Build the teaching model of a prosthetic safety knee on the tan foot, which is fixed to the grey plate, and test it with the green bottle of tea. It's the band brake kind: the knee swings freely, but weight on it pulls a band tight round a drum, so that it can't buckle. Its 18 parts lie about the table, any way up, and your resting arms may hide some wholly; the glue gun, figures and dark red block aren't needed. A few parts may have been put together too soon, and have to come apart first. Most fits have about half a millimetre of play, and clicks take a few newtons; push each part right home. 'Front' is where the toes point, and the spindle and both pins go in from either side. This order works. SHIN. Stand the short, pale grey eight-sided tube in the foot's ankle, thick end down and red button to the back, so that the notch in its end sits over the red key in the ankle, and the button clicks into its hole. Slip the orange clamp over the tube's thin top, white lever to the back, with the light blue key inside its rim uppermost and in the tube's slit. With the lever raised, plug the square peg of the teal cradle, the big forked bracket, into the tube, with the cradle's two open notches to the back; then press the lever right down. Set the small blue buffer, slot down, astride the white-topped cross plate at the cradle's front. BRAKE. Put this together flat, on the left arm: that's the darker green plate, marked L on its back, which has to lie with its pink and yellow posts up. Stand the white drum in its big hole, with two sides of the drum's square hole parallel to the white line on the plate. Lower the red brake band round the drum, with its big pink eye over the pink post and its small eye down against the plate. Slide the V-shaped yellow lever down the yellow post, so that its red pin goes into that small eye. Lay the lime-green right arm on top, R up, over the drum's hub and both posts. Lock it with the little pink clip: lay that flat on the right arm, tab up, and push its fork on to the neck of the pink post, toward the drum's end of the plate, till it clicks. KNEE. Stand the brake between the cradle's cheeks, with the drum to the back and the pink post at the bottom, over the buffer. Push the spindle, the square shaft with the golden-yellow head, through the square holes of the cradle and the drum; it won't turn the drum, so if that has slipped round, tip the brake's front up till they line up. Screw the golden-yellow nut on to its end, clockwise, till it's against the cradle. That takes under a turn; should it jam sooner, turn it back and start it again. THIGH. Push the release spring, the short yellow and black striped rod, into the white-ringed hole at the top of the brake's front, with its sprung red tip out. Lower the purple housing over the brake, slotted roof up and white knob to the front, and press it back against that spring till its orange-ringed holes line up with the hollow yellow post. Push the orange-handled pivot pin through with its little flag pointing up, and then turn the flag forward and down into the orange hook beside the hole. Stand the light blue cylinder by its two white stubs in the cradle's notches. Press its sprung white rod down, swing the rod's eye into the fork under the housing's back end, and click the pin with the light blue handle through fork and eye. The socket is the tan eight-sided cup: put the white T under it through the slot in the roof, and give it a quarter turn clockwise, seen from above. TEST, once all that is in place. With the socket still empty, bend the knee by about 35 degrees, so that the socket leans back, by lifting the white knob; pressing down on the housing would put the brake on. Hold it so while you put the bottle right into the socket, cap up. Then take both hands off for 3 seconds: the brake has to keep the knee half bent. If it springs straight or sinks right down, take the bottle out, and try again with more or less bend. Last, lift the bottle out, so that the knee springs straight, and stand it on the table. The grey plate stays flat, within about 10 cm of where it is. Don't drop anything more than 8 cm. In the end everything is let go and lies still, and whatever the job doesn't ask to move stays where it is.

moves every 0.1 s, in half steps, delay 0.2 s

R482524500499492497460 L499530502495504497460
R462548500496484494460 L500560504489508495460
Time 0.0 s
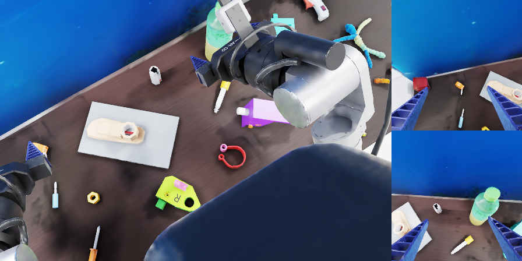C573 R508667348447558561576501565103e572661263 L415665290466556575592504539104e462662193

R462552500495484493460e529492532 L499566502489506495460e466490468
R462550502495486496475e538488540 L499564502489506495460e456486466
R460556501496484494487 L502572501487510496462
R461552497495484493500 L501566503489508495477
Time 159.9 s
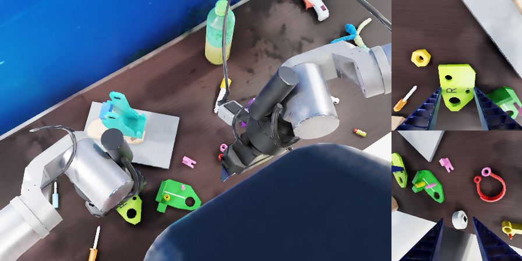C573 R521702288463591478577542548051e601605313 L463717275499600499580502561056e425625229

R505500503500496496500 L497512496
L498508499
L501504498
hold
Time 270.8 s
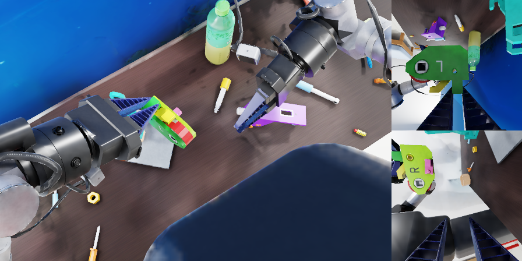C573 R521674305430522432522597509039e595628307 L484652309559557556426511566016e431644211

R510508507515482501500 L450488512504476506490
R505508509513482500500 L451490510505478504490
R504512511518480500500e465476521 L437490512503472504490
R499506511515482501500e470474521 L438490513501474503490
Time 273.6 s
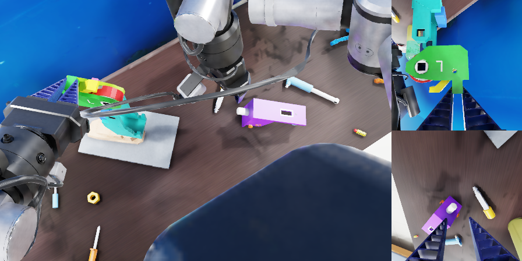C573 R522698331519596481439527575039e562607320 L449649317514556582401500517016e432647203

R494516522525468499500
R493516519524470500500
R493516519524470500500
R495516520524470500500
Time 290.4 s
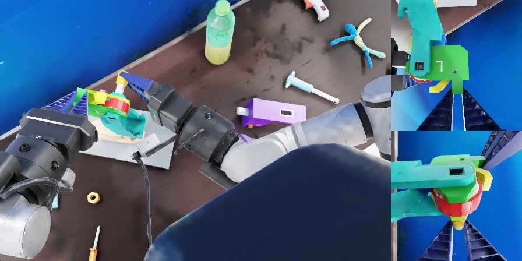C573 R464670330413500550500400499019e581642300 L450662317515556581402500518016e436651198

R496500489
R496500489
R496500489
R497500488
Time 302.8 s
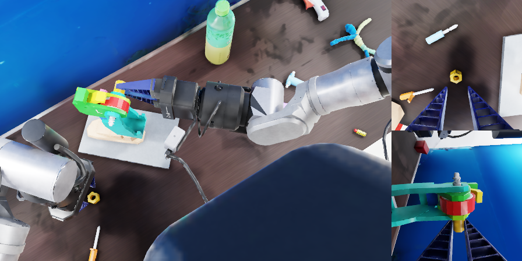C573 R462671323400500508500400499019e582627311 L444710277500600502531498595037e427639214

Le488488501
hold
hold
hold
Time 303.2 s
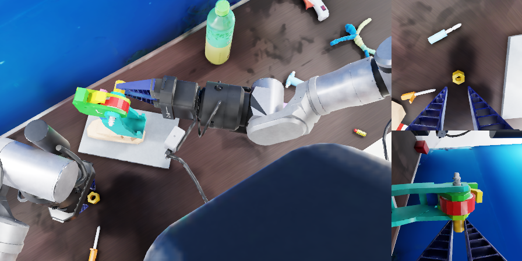C573 R462671323400500508500400499019e582627311 L443711276500600500531500595037e426638214

hold
L501512503
L501524503501498498500
L502528501
L501516498
L501514498e496492505
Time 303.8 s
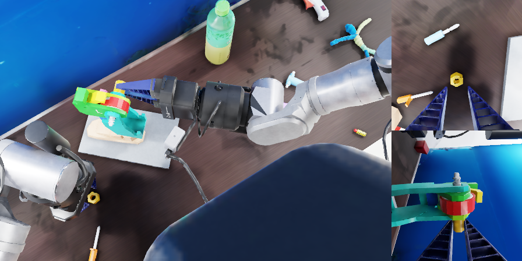C573 R462671323400500508500400499019e582627311 L443714277500600501530499595037e427638214

L500514500e494492504
L496514498
L498514499
L498516499
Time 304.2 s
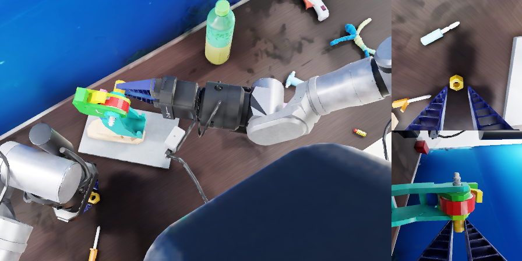C573 R462671323400500508500400499019e582627311 L444717277501600501530499595037e427638215

L501516498
L501510498
L501506498500500500462
L501502498500500500462
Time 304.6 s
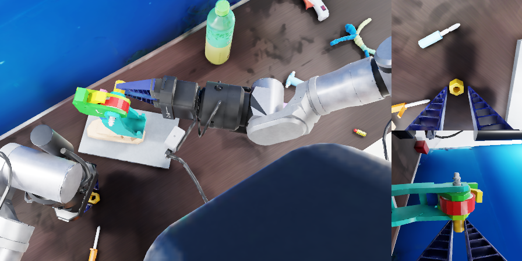C573 R462671323400500508500400499020e582627311 L443719277500600501530499595037e427639215

L501502498499500502475
L501502498499500502477
L502502496500500500477
L501502498500500500477
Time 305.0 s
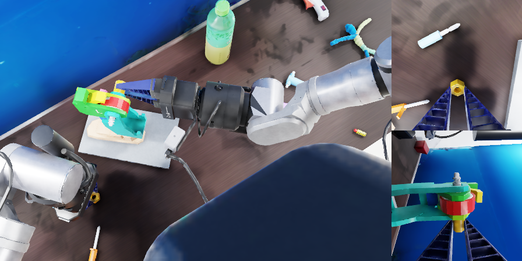C573 R462671323400500508500400499020e582627311 L443719277500600501530499595024e427639215

hold
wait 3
L502482496
L503460495498500499490
L517456484493500492490
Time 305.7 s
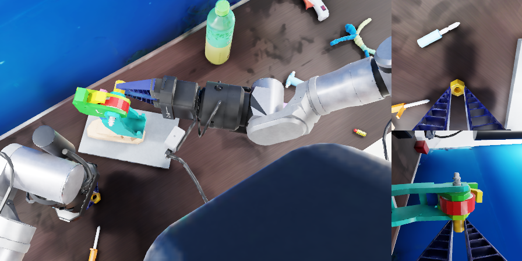C573 R462671323400500508500400499020e582627311 L444719276500600501530499595024e427639215

L526460475488500488490
L527476471488500488490
L520486481493500492490e485480504
L517492484494500495490e484478506
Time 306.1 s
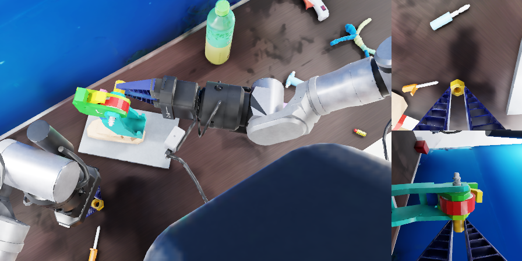C573 R462671323400500508500400499020e582627311 L448713272505600494530504595024e426637215

L511494487495502496490
L510494489495500496490
L507494490495500496490
L509496491
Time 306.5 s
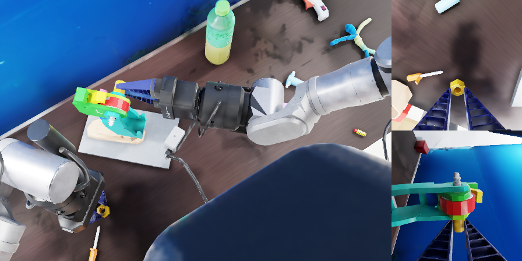C573 R462671323400500508500400499020e582627311 L452711268511599489530507595024e424634215

L508496493497500496490e488480506
L509496491495500496490e486478507
L500496496
hold
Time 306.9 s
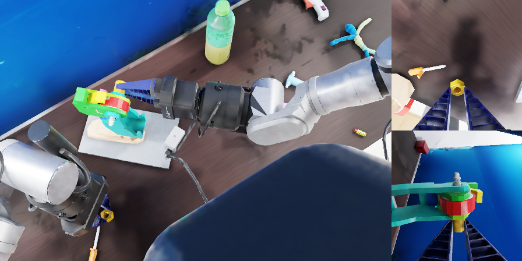C573 R462671323400500508500400499020e582627311 L454710266514598486530509595024e423633215

hold
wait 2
L512498499500498496490e501502498
L541500493498494486490e505512494
L582502486496488471490e512524484
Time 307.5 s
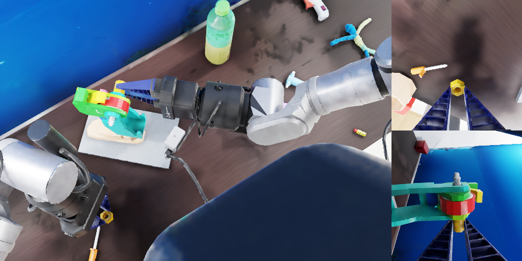C573 R462671323400500508500400499020e582627311 L454710265514598485531510595024e422632216

L625494480497480456490e519536474
L652480480493472446490e524544463
L669458481489466435490e531552457
L673428490486460427490e540554448
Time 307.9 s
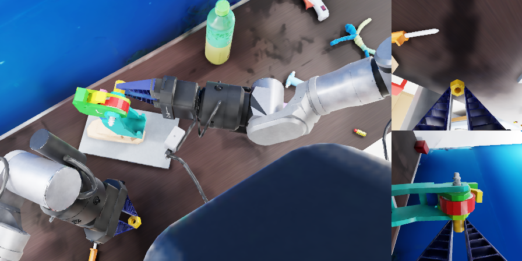C573 R462671323400500508500400499020e582627311 L473709262539591485521507597024e425637212

L662400500480454422490e546556440
L639374516475448417490e553552435
L604354532473444414490e560548427
L563344545471444413490e566542423
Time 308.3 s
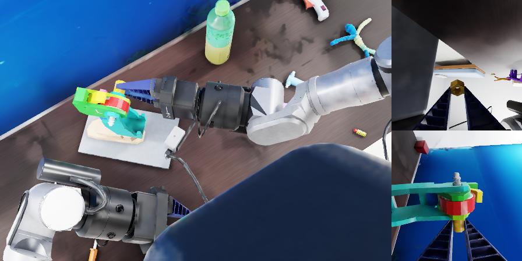C573 R462671323400500508500400499020e582627311 L504695260578562493500512599024e432647203

L514344558468444414490e568534422
L468356562465444415490e570526423
L429376559466446417490e572518424
L402400551466450422490e570510427
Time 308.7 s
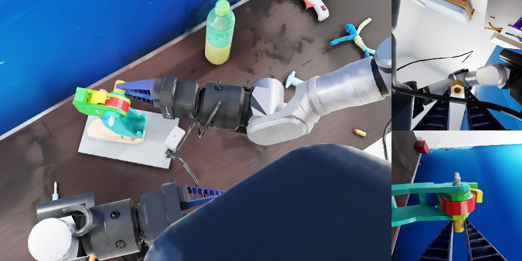C573 R462671323400500508500400499020e582627311 L518659271596498527477547585024e446656186

L383426541470454428490e567504434
L378450528476458435490e563498443
L384470515479464446490e555494451
L400484505483472456490e545492462
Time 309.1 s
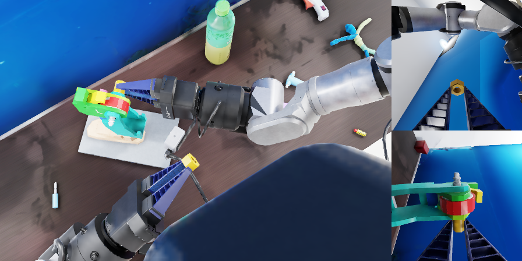C573 R462671323400500508500400499020e582627311 L497640281569461562486576564024e459658173

L423492499489478468490e534494472
L454498498493486481490e521496484
L481500498497496492490e510498494
L494498499
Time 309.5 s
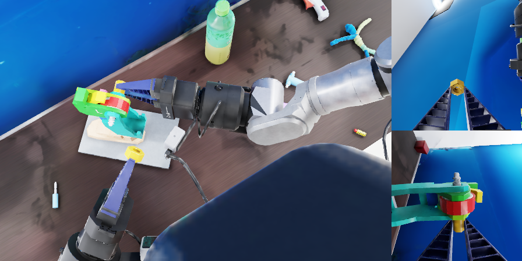C573 R462671323400500508500400499020e582627311 L479637282543453577498584553024e467657166

hold
hold
hold
L486526511490492502490
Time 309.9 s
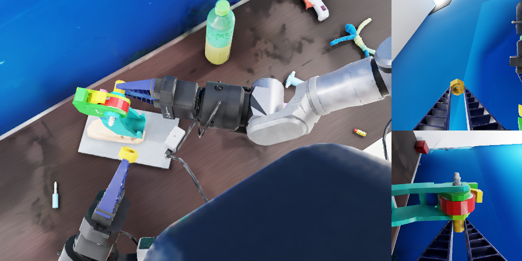C573 R462671323400500508500400499020e582627311 L478636282542452577500585553024e468656165

L474552523480486504490
L474550521480488504490
L474550521479488503490
L469558523476486504490
L475548519480488504490
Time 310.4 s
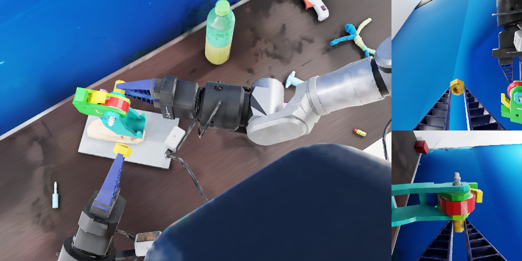C573 R462671323400500508500400499020e582627311 L473645286536462585494590542024e469656164

L477548520480488504490
L474558523476486504490
L478548518480490504490e481496498
L482542518483492503490e479498501
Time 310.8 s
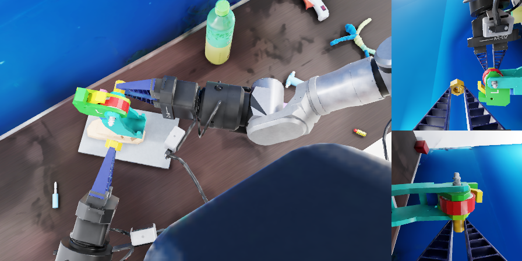C573 R462671323400500508500400499020e582627311 L467656291528477593488596527024e467655163

L482540520483492503490
L484538519485492504490
L489528515489494504490
L495520515493496501490
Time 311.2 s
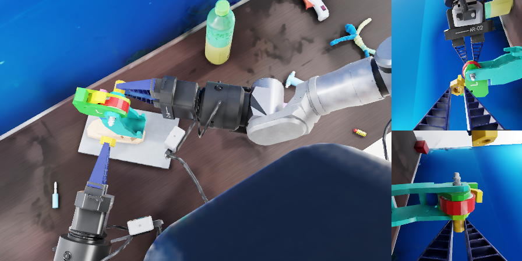C573 R462671323400500508500400499020e582627311 L463665295522490597485598513024e464655163

L497516516495496502490
L499512517495498502490
L499508515
L499508511497498501490
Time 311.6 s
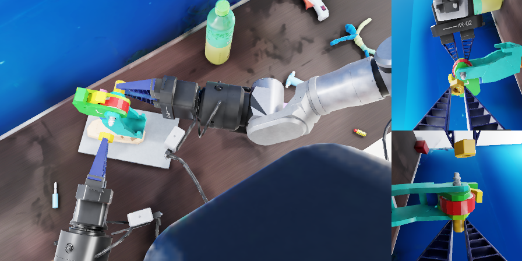C573 R462671323400500508500400499020e582627311 L461668298518496598483598508024e463656165

L499510511
L501508512496498500490
L499506511
L502502505
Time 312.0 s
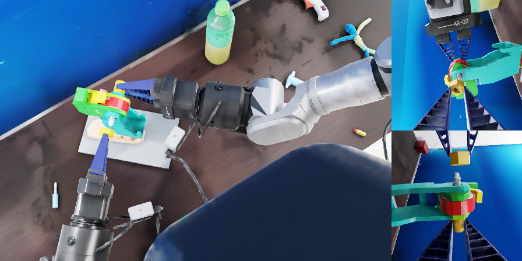C573 R462671323400500508500400499020e582627311 L461670301517498599483598505023e462656167

hold
hold
hold
hold
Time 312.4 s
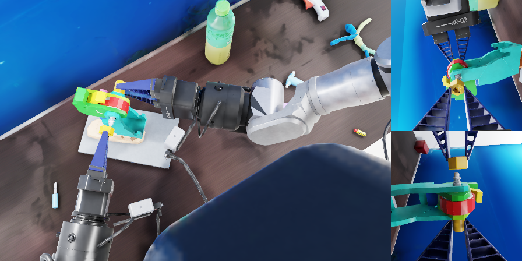C573 R462671323400500508500400499020e582627311 L461670302516499599483598504023e461656167

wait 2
L502502501498502499490
L504504500497502496490
L504502502
L504500502
L502500505
L502500505
